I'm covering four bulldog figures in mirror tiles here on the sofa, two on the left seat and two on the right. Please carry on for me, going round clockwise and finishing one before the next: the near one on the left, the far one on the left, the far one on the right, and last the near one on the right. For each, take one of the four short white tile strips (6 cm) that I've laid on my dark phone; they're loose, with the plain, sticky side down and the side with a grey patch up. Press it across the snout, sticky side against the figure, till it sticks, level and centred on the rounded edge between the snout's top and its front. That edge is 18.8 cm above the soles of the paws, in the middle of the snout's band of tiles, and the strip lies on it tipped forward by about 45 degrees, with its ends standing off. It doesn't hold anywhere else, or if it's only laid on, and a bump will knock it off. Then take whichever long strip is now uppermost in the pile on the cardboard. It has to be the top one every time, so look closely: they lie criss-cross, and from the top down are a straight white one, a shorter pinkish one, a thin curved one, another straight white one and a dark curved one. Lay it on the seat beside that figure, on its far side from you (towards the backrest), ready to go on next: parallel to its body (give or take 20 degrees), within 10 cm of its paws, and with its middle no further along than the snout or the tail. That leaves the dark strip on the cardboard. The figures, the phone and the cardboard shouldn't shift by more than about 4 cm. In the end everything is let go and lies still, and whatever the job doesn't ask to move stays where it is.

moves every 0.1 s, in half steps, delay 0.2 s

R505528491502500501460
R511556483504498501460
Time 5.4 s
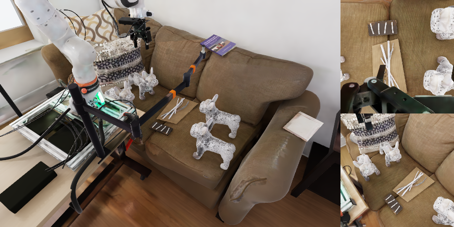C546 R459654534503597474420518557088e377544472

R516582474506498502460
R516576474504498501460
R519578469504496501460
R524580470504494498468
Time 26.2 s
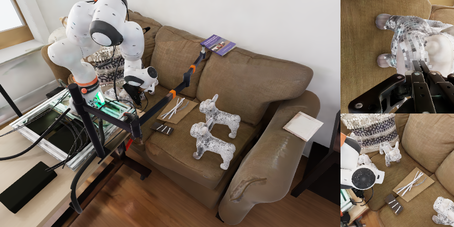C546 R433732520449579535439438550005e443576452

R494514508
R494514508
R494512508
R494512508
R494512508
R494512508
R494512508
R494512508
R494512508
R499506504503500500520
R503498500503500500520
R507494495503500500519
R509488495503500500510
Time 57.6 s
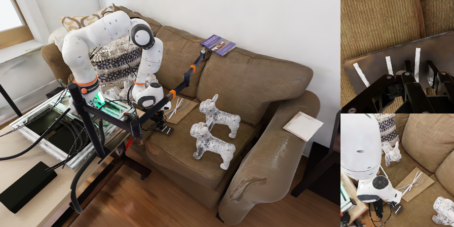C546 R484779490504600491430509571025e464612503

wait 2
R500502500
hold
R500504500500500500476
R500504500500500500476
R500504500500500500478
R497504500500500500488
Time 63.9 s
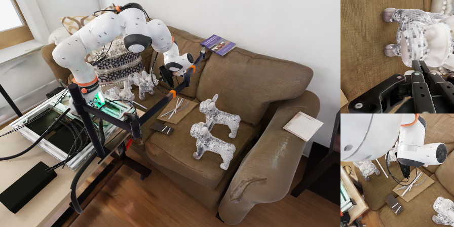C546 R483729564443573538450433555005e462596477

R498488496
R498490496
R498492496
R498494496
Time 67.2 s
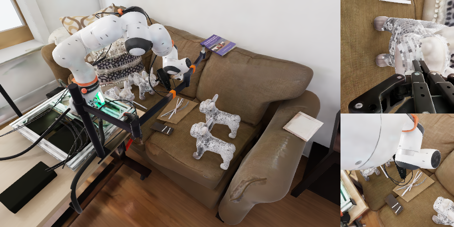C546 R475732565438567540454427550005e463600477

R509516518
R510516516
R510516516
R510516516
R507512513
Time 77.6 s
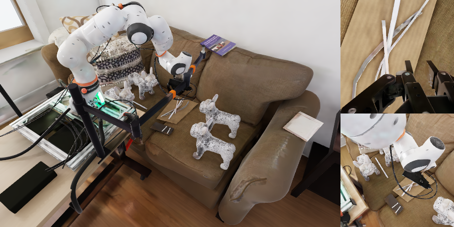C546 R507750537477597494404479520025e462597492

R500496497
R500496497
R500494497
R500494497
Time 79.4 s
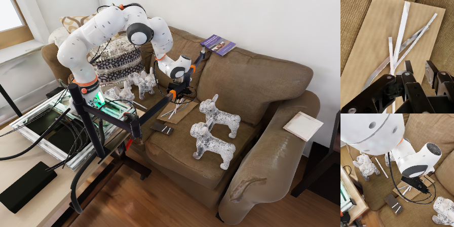C546 R507754529478597491404480520025e462598491

R524558486509496502500
R523552490507496501500
R523548490507496501500
R522546492506498502500
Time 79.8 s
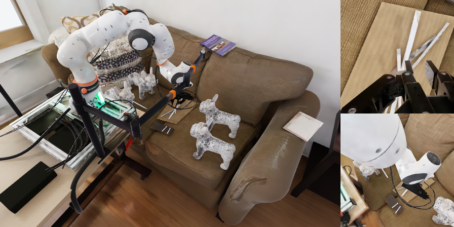C546 R509761524477597491404479520025e464604490

R521542493506498502500
R518540494506498502500
R515538494506498502500
R515538494506498502500
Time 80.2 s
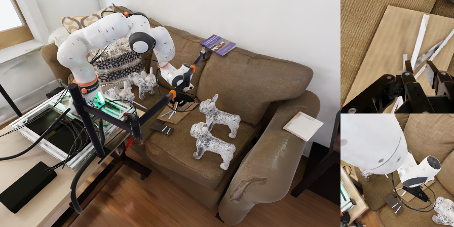C546 R511764522477597491404479519025e465607489

R515538494506496502500
R514534498506496502500
R512528502506498502500
R510524503506498502500
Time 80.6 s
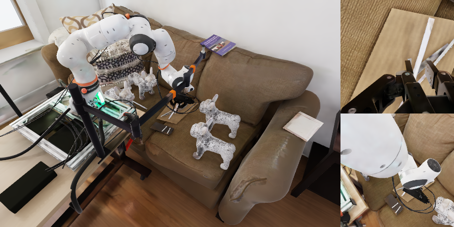C546 R511766520477597491404479519025e465609489

R509522505506498502500
R507522503506498502500
R507522503506498502500
R506520505506498502500
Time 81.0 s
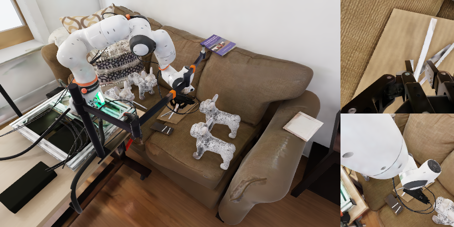C546 R512767520477597491404479519025e466610488

R503514505
R502508507
R501500506
R499496504
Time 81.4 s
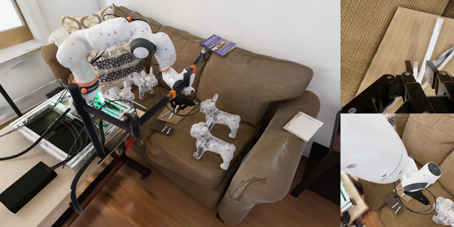C546 R513770520477597493404478518025e466613488

R499494502
R496494499
R495496496
R497496495
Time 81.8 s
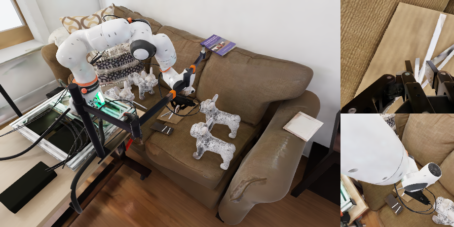C546 R513770521477597494404478517025e466614487

R498496496
R498496496
R500496497
R500496497
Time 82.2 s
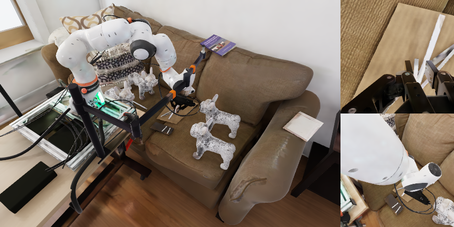C546 R513770521476597494404478517025e466614487

R500496497
R500496497
R500496497
R500496497
R498498499
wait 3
R494508498
R493516497500502503500
R494516498
R494522501
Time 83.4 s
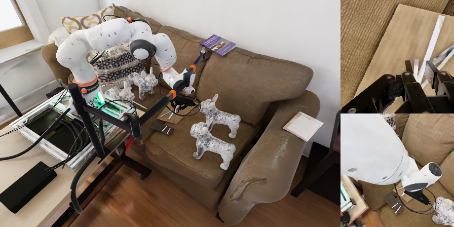C546 R513770521476597494404478517025e466613487

R495526503
R495532503
R496534505
R498536506
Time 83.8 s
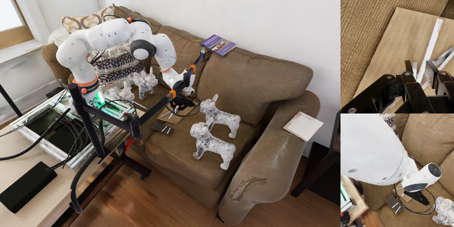C546 R512771520475597493404477517025e466614487

R502534507
R507528508
R511526509
R515522510
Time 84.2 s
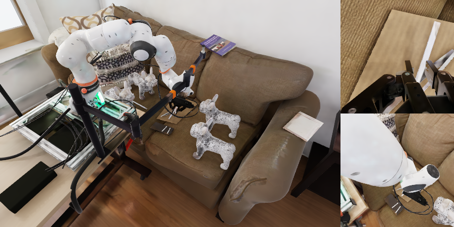C546 R510773519474596493405475518025e466615487

R515522510
R515522510
R514522511
R512520510
R509516508
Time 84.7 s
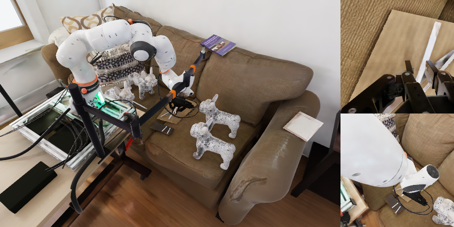C546 R510773519474596493405476518025e467616487

R506510505
R503502503
hold
R500496500
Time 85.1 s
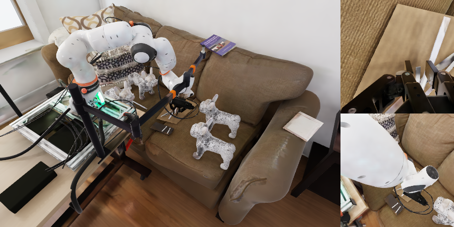C546 R511776520475597494404477518025e467618487

R497496500
R497496500
R496496499
R496496499
R496496499
R496496499
R496496499
R496496499
R496496499
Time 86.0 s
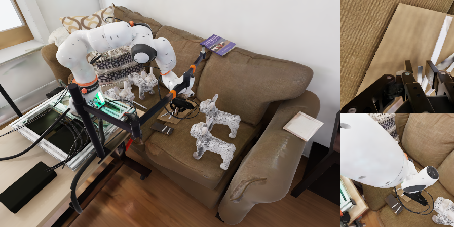C546 R512776520476597494404477518025e467619487

R496496499
R496496499
R498496499
R498496499
R498496499
R498496499
hold
R500498500500500500476
R500500500500500500476
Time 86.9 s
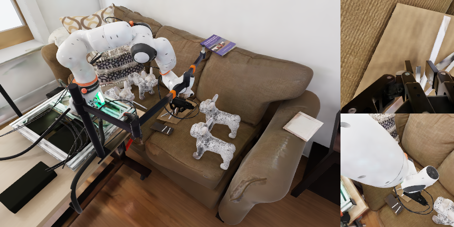C546 R511776520475597494404477518025e467618487

R500500500502500501478
R500500500502500501488
R500500500500500500495
R501500498500500500495
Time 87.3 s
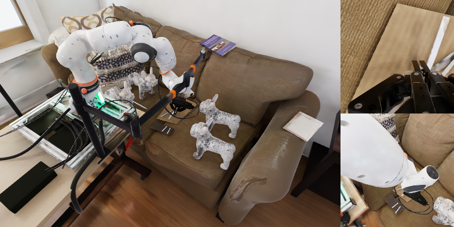C546 R511776520475597494404477518006e467618487

R501500498500500500495
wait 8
R500496500
R500492500
R499478502
R499466502
R496442502
R493422502
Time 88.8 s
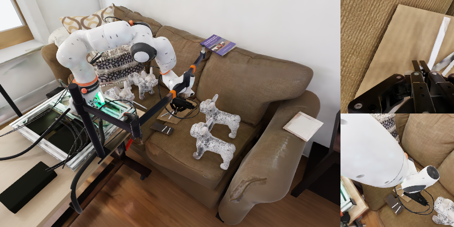C546 R512775520476597494404477518006e467617487

R490434502
R486454502
R483476502
R482492506
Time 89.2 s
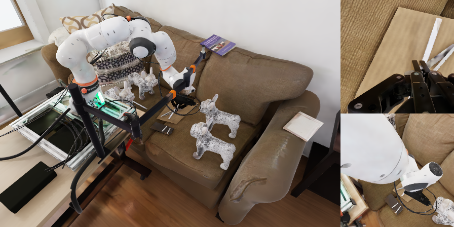C546 R513767520477597494404478517006e466611487

R484498507
R488498508
R492496507
R497496503
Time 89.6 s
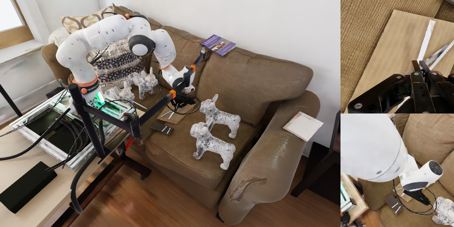C546 R512765520476597494404477517006e465608486

hold
hold
hold
hold
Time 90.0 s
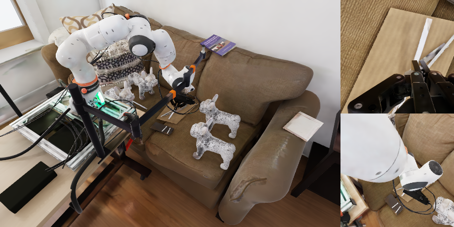C546 R511765520475597495404476518006e465608486

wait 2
R497480523503488500495
R494460546506478499495
R489464571507462498495
R486472581507454498495
R486488584507446498495
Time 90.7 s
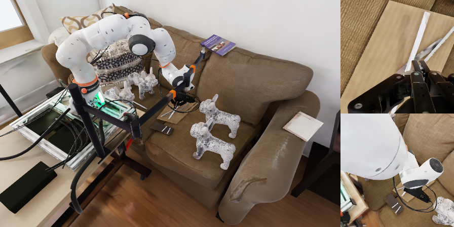C546 R511762525475597496404476513006e465607487

R488500582507444495495
R491508582507444495495
R496510582508444493495
R498514583509444495495
